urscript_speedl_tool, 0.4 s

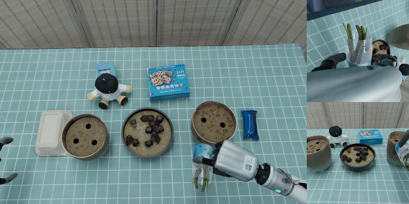R 146 678 81, -54 84 -1, -80 -51 33, 57, tips 0 95 131, -8 145 145, -13 84 77, -31 89 70, -47 89 61. L -440 687 101, 35 81 47, -6 -48 87, 96, tips -1 70 144, 10 156 152, 17 85 87, 30 82 75, 47 84 65. Camera 861, -1 92 39, 100 1 0

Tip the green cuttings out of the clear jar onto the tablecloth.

speedl(in_tool([-0.019, -0.027, 0.057, 0.41, -0.47, -0.79]), a=5) # right
rq_move(172) # right
set_thumb([0.000, 0.000, 0.000]) # right
set_index([0.000, 0.000, 0.000]) # right
set_middle([0.000, 0.000, 0.000]) # right
set_ring([0.000, 0.000, 0.000]) # right
set_little([0.000, 0.000, 0.000]) # right
speedl(in_tool([0.000, 0.000, 0.000, 0.00, 0.00, 0.00]), a=5) # left
rq_move(2) # left
set_thumb([0.000, 0.000, 0.000]) # left
set_index([0.000, 0.000, 0.000]) # left
set_middle([0.000, 0.000, 0.000]) # left
set_ring([0.000, 0.000, 0.000]) # left
set_little([0.000, 0.000, 0.000]) # left
